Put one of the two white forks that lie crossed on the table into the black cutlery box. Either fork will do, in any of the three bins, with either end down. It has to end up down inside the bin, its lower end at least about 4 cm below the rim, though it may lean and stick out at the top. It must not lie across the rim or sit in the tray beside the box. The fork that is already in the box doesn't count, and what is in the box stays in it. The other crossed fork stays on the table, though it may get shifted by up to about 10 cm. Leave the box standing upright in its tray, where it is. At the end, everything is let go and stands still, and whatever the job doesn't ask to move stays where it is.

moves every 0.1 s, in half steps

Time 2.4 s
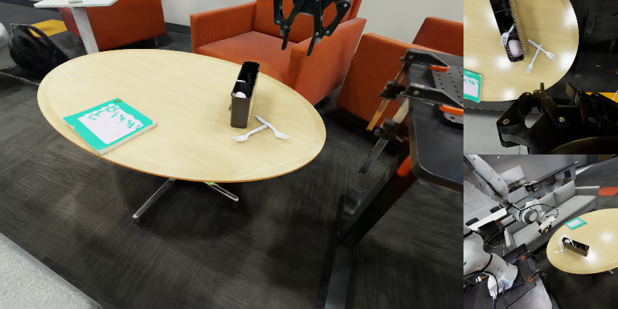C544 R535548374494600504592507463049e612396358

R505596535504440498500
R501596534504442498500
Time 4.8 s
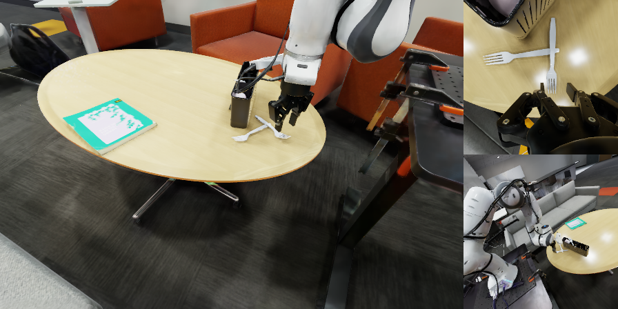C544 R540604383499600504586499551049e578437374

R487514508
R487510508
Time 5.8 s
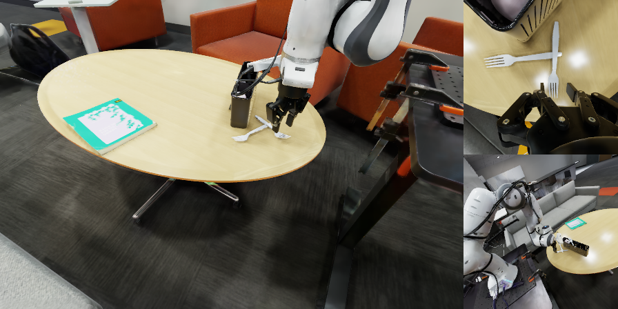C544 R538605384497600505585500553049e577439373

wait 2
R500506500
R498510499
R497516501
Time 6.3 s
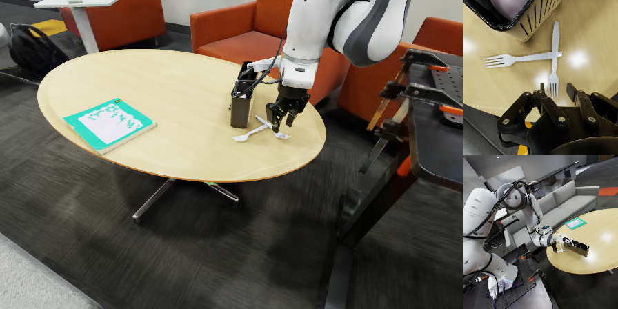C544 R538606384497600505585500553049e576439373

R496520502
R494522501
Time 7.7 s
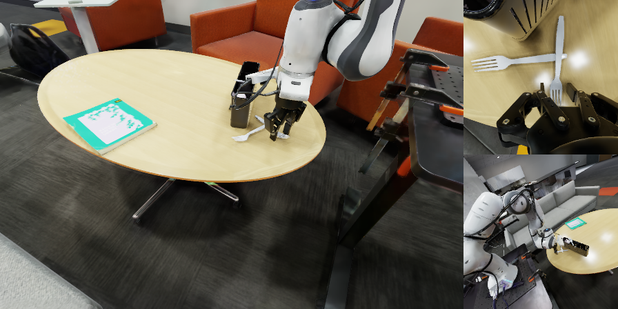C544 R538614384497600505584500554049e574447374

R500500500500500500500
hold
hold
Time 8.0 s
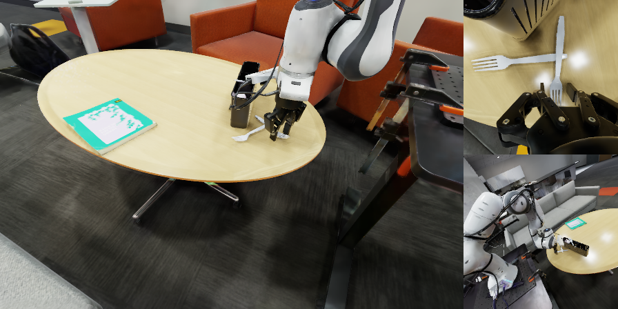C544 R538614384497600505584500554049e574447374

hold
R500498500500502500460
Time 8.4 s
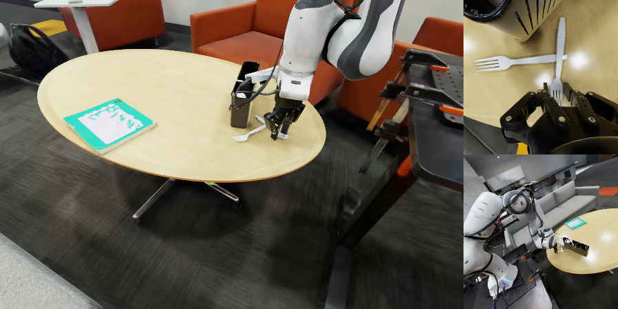C544 R537613384496600505584500555032e574447374

R506494499499502497464
R508490498499502497473
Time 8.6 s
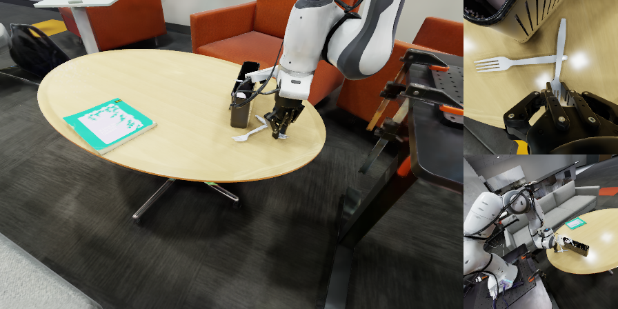C544 R537613385496600505584501555024e574447374

R509490497499502497476
R509490497499502497476e500500500
R509490497499502497476e500500500
R509490497e500500500
R509490497e500500500
R509490497e500500500
R509490497e500500500
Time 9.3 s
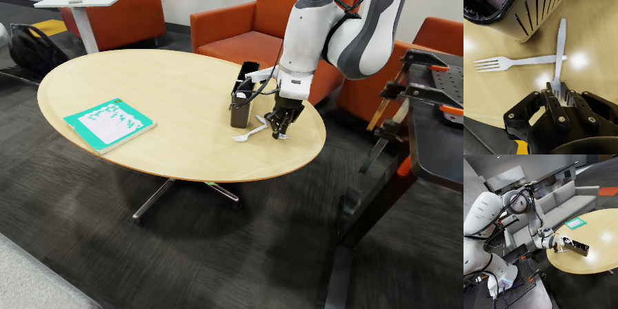C544 R537613385496600505584500555024e574447374

R507490497e500500500
R506490499e500500500
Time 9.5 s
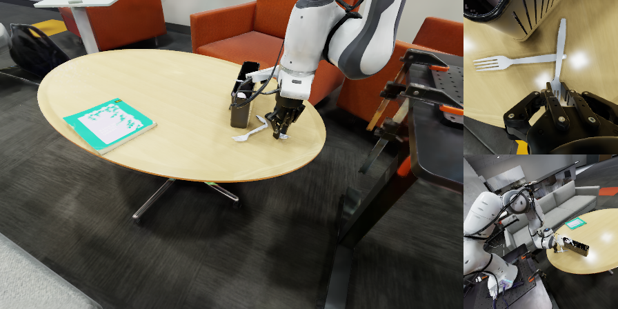C544 R538613384497600505584500554024e574446374

R503492499e499502502
R503494499e499506502
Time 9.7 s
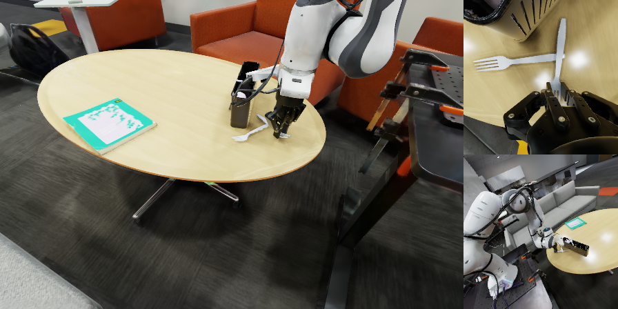C544 R538612384497600505584500554024e574446374

Re499508502
Re498512503
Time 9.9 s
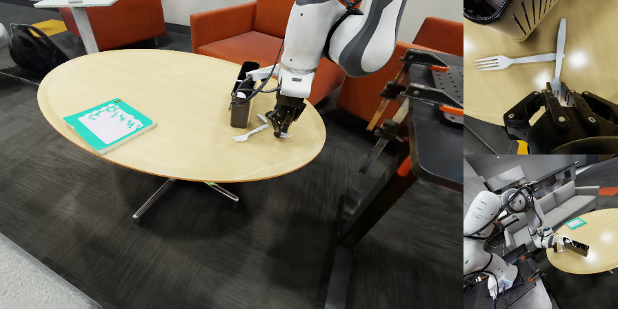C544 R538612384497600505584500554024e574445373

Re496514502
Re496516502
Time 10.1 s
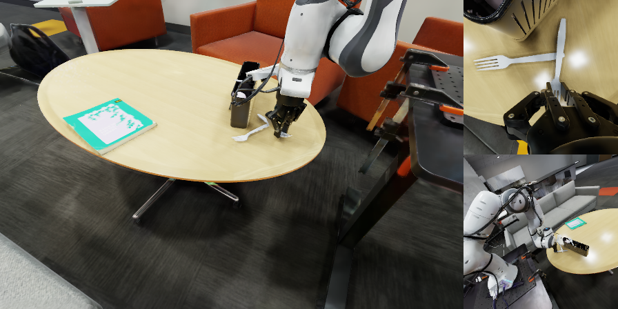C544 R538611384498600505585499553024e575445373

Re496516502
Re498516503
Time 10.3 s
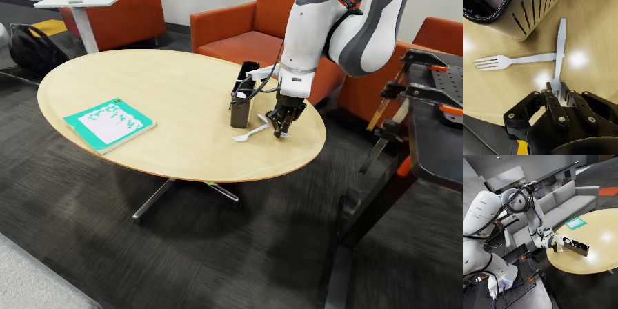C544 R538611384498600505585499553024e575445374

Re496516502
Re496516502
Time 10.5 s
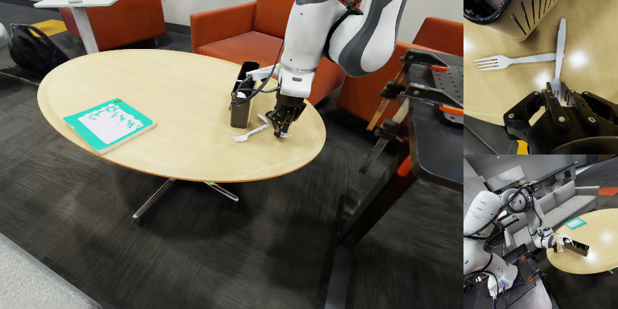C544 R538611384498600505584499554024e575445374

Re496516502
Re494516501
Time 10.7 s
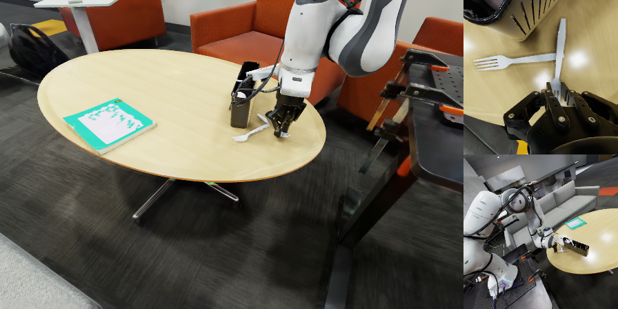C544 R539611384498600505584500554024e575445374

Re496516499
Re496516499
R506476499
R513450499
R517414504490506500490
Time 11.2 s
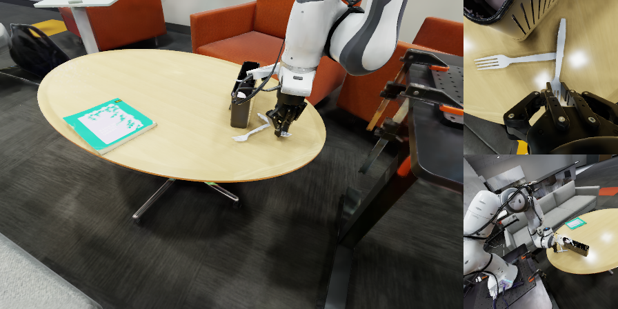C544 R539610384498600504584500554024e576443375

R520384509477514501490
R518366524466520501490
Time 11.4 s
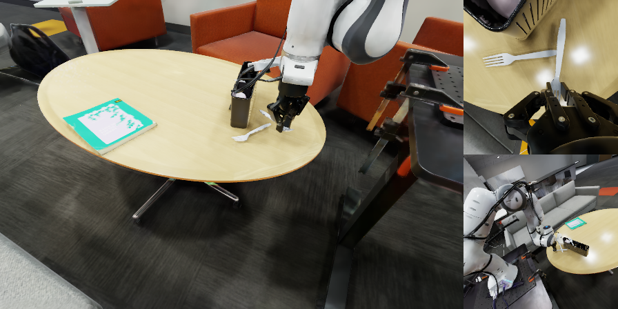C544 R539603383498600498586503550024e582437381

R518358541460526502490
R513364552458528501490
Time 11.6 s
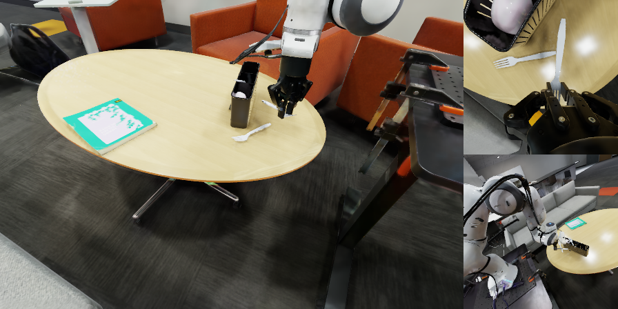C544 R539593387497599488590508544024e594431394

R508374549456528501490
R495390543456528501490
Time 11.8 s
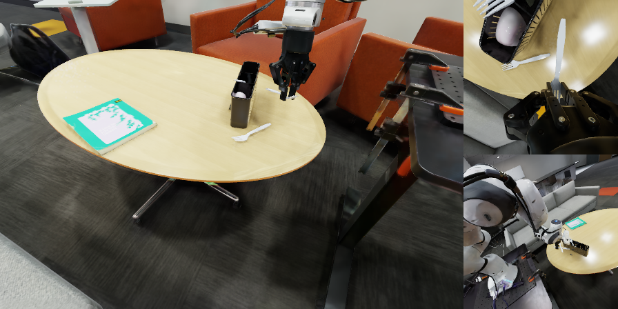C544 R540583393496597478593512536024e608427403

R484400538454528500490
R470410545454528500490
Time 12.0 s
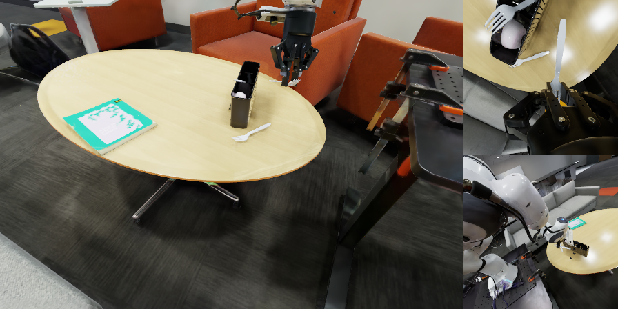C544 R540575396494594467595515527024e619425408

R457418553454528500490
R443428563454530500490
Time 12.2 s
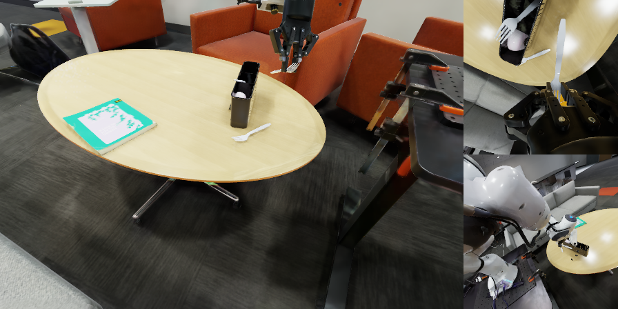C544 R540569400493591460596517521024e624425410

R435438567453530502490
R431452569453530502490
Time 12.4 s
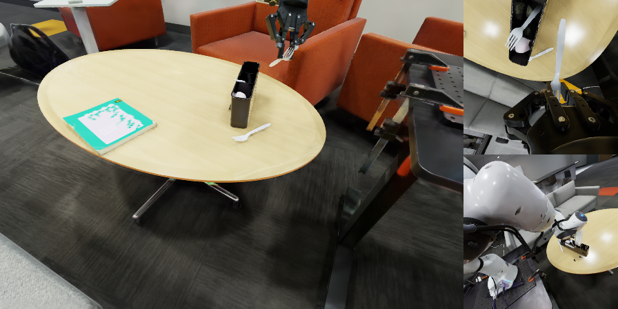C544 R536561406489586450598518510024e629427413

R429462568452528503490
R438478555462524503490
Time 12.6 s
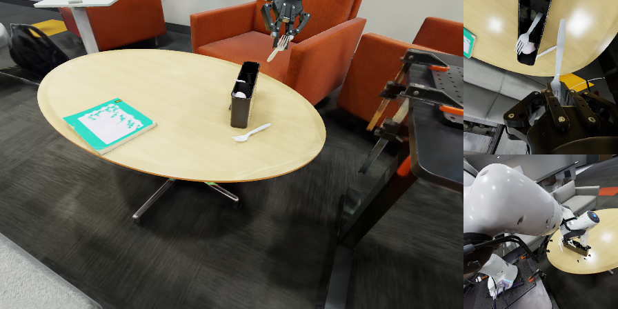C544 R533557412485580442598519502024e630431416

R436484555462524503490
R435486557460524502490
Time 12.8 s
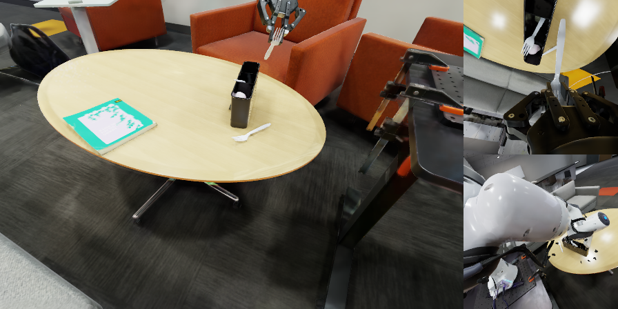C544 R530554416482575437598520495024e631435418

R440490553464520500490
R441496554467520499490
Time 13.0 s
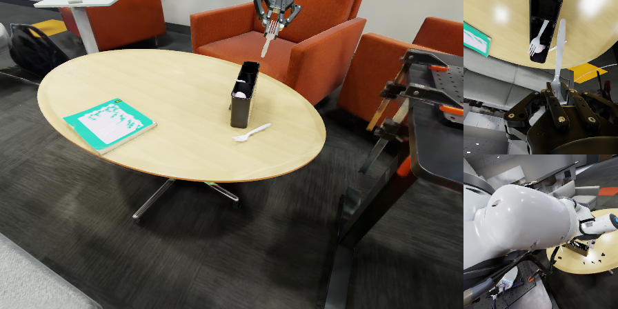C544 R527552420478569432597521489024e631439420

R444504547471518497490
R445508538473518496490
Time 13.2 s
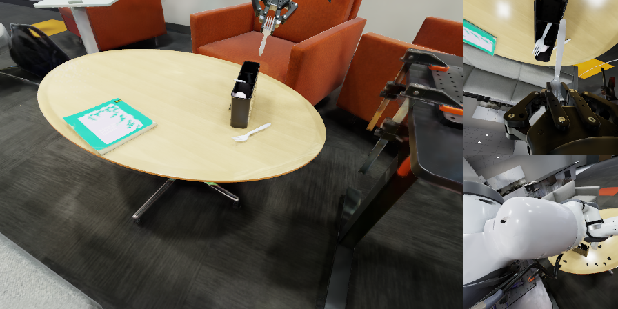C544 R525551424475565428597521485024e630444422

R449512533477516494490
R453514526480514494490
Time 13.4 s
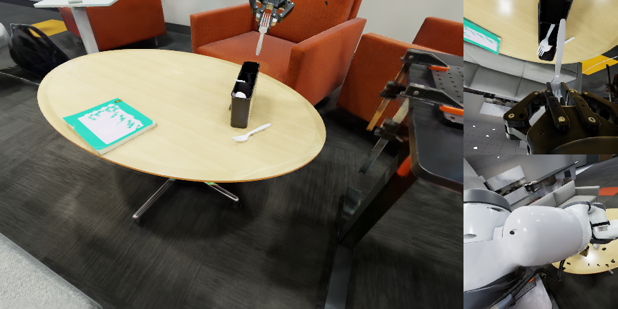C544 R522550426472561426596521481024e629448423

R459516521484512492490
R464518517486510493490
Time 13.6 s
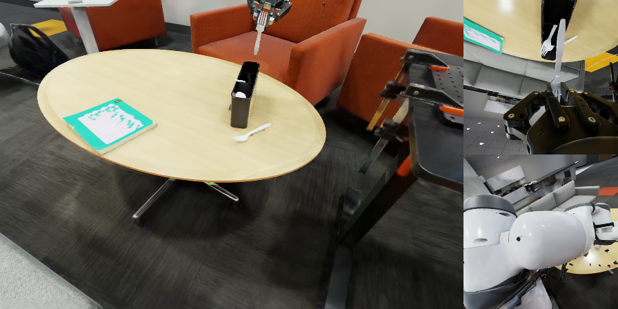C544 R521550428471559425596520479024e629450423

R468518515487510491490
R468518515488510492490
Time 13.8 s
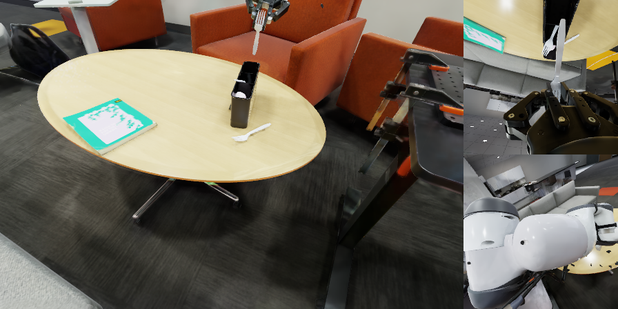C544 R519549429470557424595520477024e628452423

R472520512488508492490
R474520509491508492490
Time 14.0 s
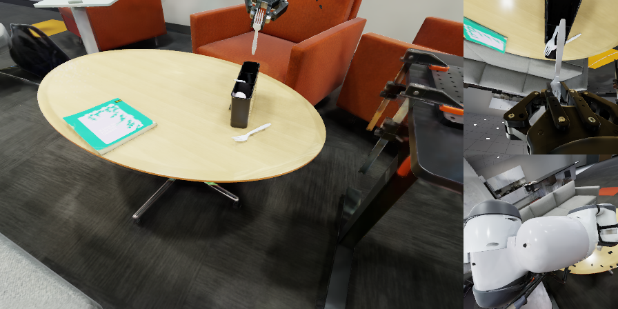C544 R519549430469556423595520476024e627453423

R476522508491506492490
R479522503492506490490
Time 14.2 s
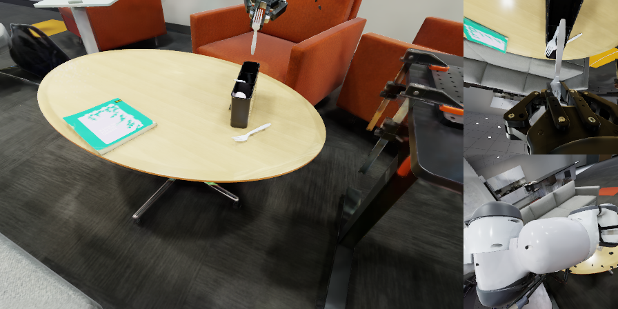C544 R518549431468555423595519475024e627455424

R481522499494504491490
R484522499494504491490
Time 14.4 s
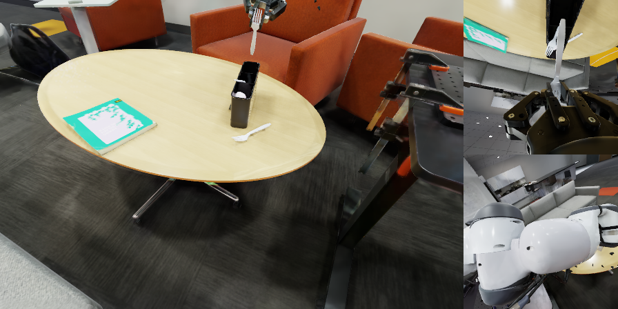C544 R518549431468554422595519474024e626456424

R485522497496504492490
R485520497497504491490
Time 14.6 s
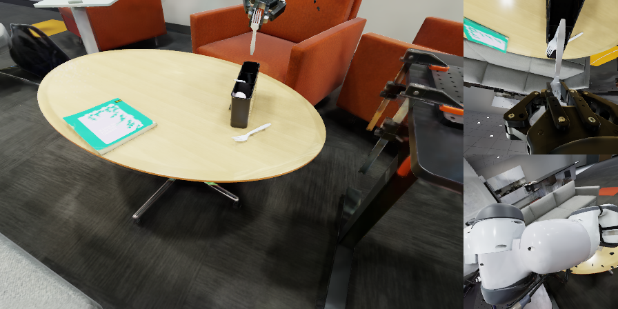C544 R517550431468554422595518473024e626456424

R487520498498504492490
R493516500499502494490
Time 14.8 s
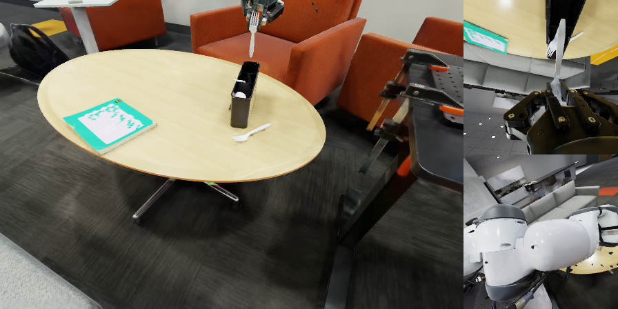C544 R516551430468554422595516473024e624457423

R498508503
R502502504
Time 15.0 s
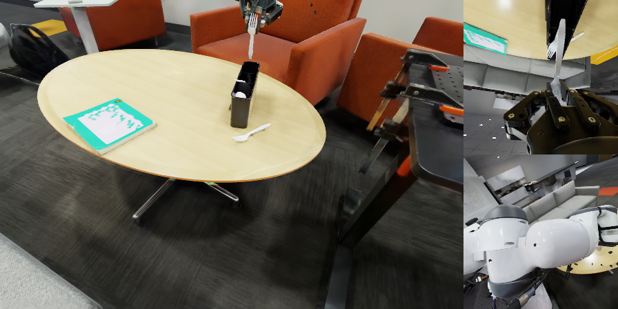C544 R515552430469554422595515472024e623458423

R504498505
R503498502
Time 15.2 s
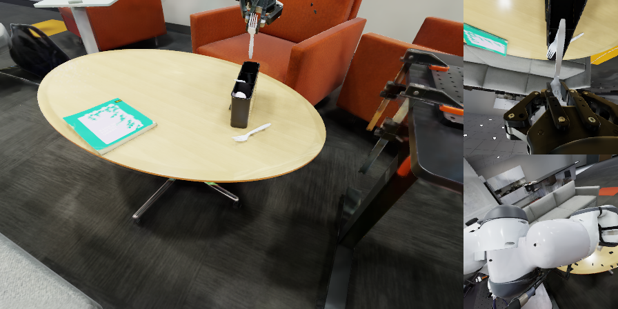C544 R515552431468554422595515472024e623458423

R503498499
R504498498
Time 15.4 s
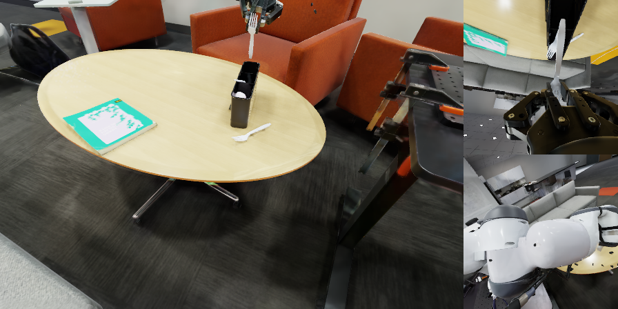C544 R515552431468554422595515472024e623458423

R504498498
R504498498
R504498498
R504498498
R504498498
R504498498
R504498498
R502498497
R502498497
R502498497
hold
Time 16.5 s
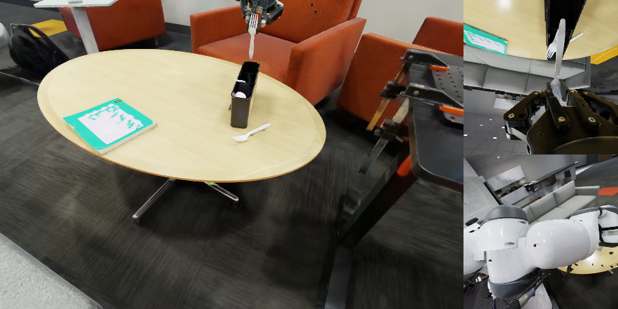C544 R516552431469554422595515472024e623458423

hold
hold
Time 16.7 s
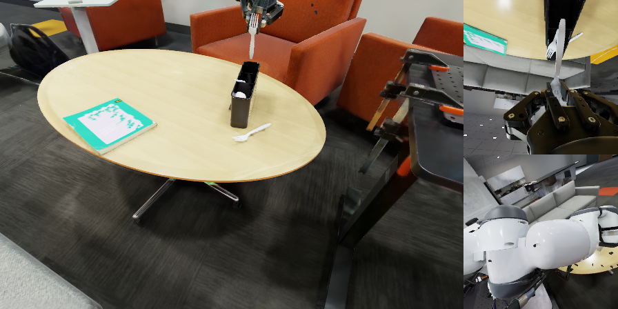C544 R516552431469554422595515472024e623458423

hold
hold
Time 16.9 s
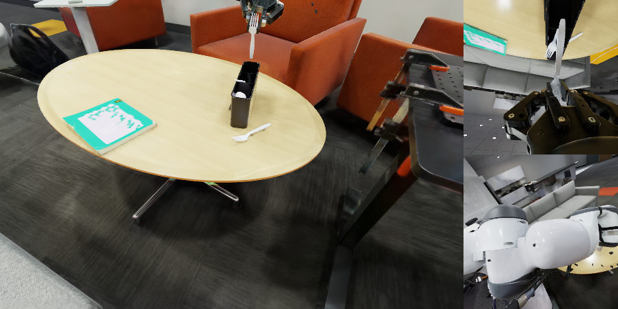C544 R516552431469554422595515472024e623458423

hold
hold
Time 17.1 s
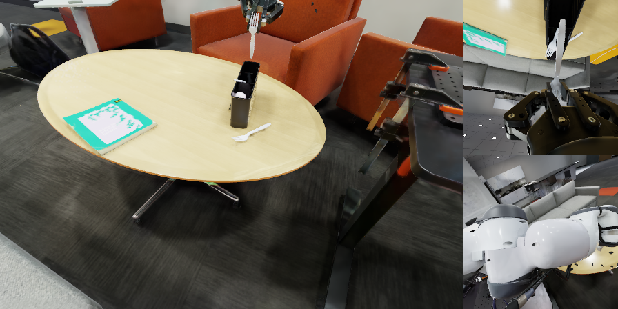C544 R516552431469554422595515472024e624458423

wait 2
R499522504
R499544509
R499572512
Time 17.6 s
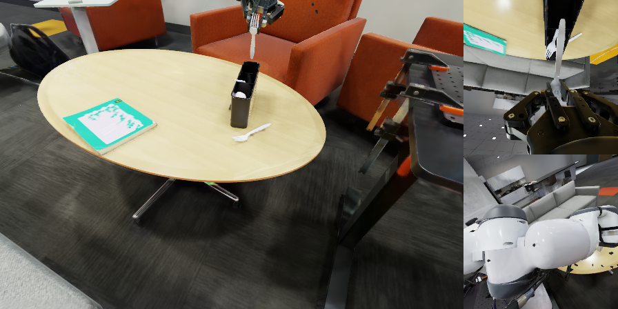C544 R517553431469554422595515472024e624458423

R497598515
R490596518
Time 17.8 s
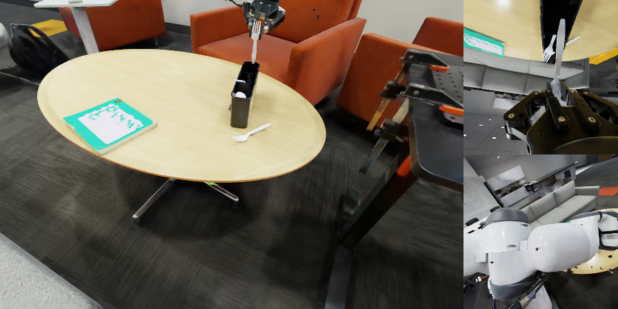C544 R518558431469553421595514472024e623461423

R484600520
R481596521
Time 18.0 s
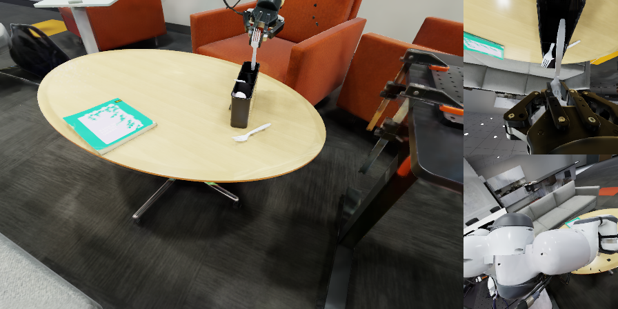C544 R518563431468553421595515471024e622465423

R483590522
R486578520
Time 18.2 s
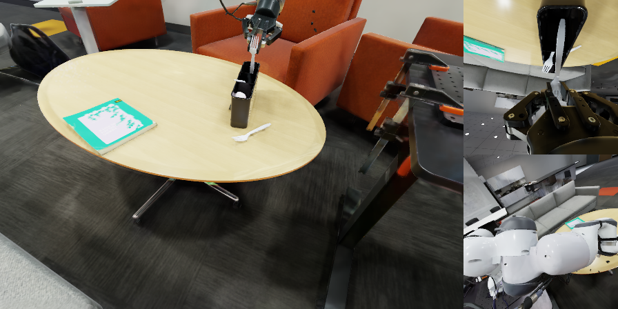C544 R517568432467553421594515471024e621469423

R489570519
R493562517
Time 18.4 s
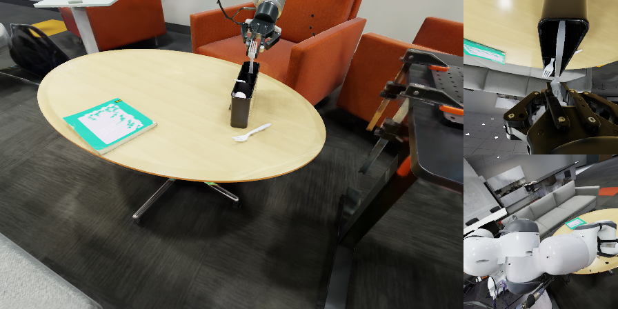C544 R517571432467553422594516470024e619472422

R496556517
R499550512
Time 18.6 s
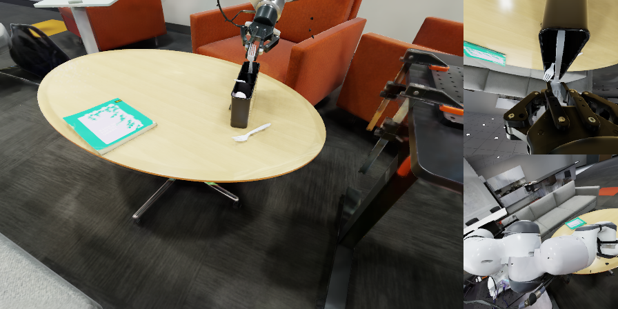C544 R516573433466553422594516470024e618474422

R500544510e462538481
R502544508502496497490e460536480
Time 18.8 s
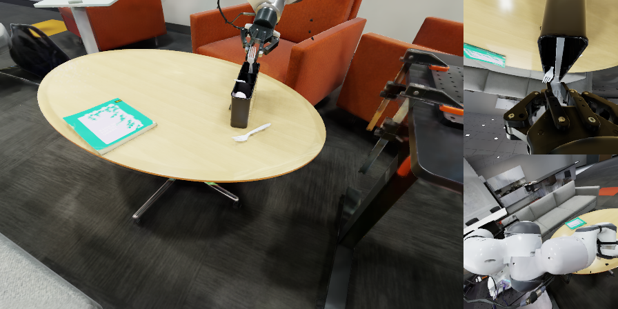C544 R516575434466553422594516470024e618475422

R500540507
R497532505
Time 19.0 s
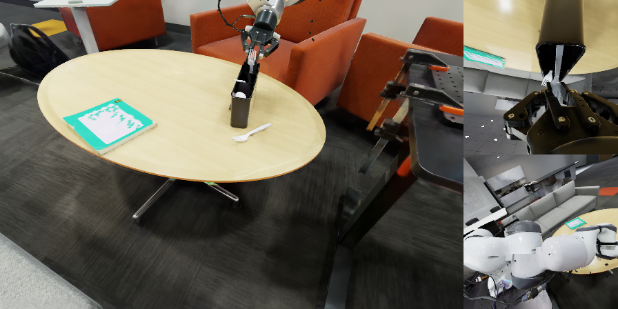C544 R517577434467554423594516471024e616476421

R495528504
R495526504
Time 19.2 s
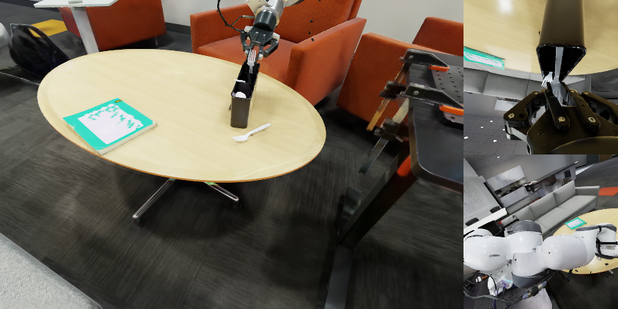C544 R517578434467554423594515471024e615476421

R496526502
R497524501
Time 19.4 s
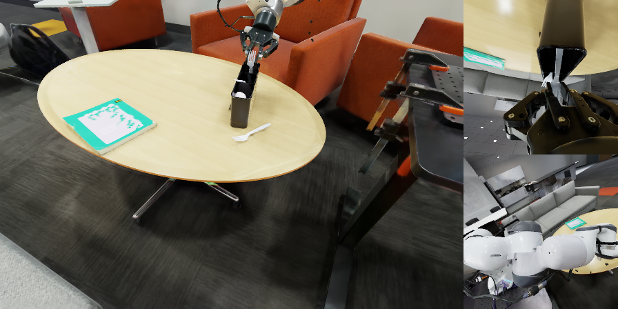C544 R517578435467555423594516471024e615477420

R497522501
R497520501
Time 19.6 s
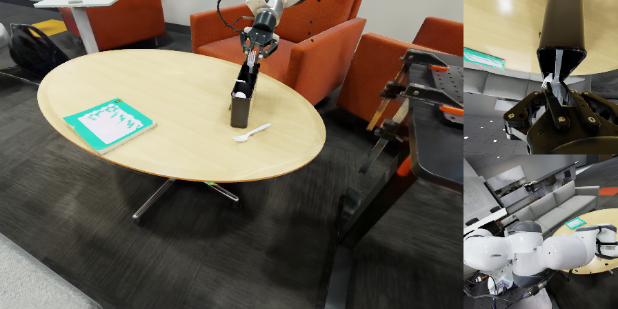C544 R517578434467554423594515471024e615477420

R497520501
R497518505
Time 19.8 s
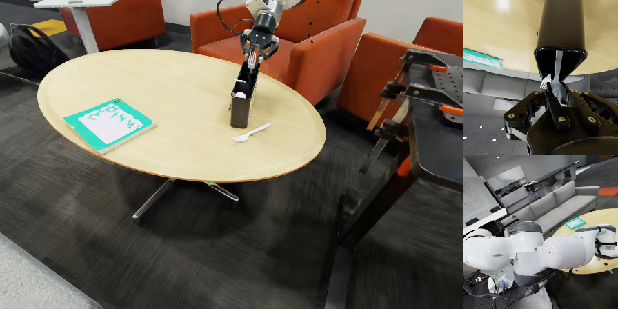C544 R517580433469554422595515472024e614478420

R495512511
R496502519
